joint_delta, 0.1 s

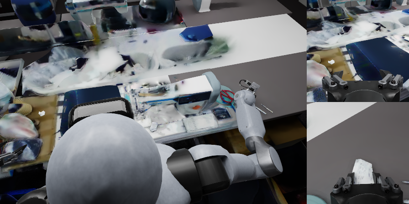R joints -60 36 36 67 76 -23 34, 460 -822 26, 44 -67 -60, -84 -55 0, 44. L joints 133 -52 -111 -122 -53 34 50, 300 451 260, 76 -32 -57, -37 -93 2, 90. Camera -77 -45 951, 55 -12 -83, -22 -98 0

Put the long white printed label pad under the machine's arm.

R496496507511501501503456
